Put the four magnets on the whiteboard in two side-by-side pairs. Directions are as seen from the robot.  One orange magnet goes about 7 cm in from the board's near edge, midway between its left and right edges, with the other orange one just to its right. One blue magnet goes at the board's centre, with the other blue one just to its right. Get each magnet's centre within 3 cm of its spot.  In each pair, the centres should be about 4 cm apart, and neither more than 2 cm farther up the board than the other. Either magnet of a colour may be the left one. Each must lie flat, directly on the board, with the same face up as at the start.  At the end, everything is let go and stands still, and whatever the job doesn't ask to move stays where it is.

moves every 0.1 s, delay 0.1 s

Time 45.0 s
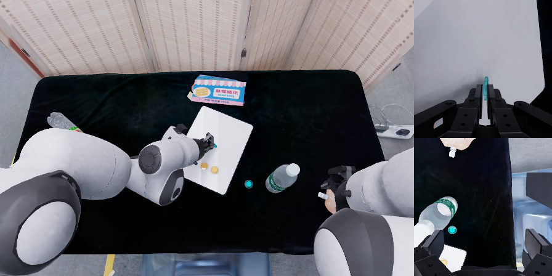C567 R567639269500600501490501401085e555556150 L505709333545579541558439555006e435581262

L497502498
L497503498
L498503497
L498503497499500501514
L498502497499500501510
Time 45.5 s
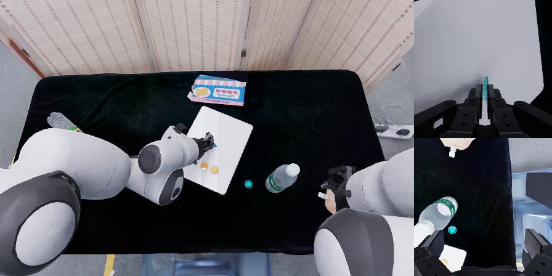C567 R567639269500600501490501401085e555556150 L505709333545579541558439554006e435580261

L498502497499500501510
L498502497
L497500496497498504500
L496497496494497506500
L500500500500500500500
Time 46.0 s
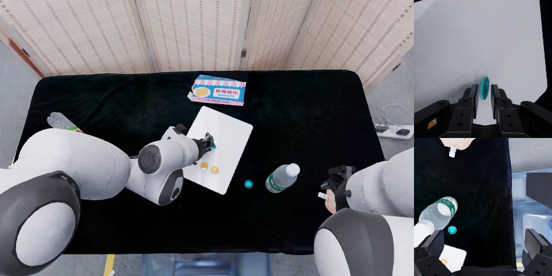C567 R567639269500600501490501401085e555556150 L504710332543581540559441556016e435580261

L500500500500500500500
L500502500
L500504499
L500503500
L501502501
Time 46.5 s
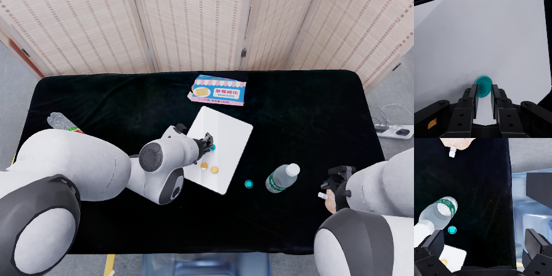C567 R567639269500600501490501401085e555556150 L503710332542582539560443556016e437578259

L501502502
L501502502
L504493498498498501500
L508484495495496503500
L517480485489493508500
L527477476485490513500
L535477470483489516534
L540478468483488516534
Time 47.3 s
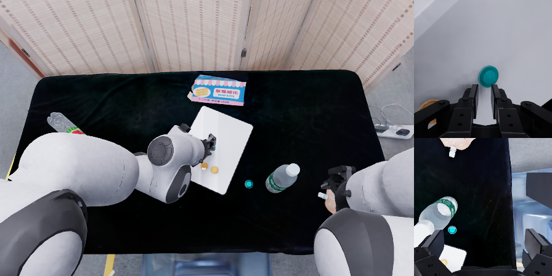C567 R567639269500600501490501401085e555556150 L507708326531591529561458567017e445573253

L541482468483487515533
L538490469483486515521
L534497472484487514510
L534501474485488513500
L535502475488490511500
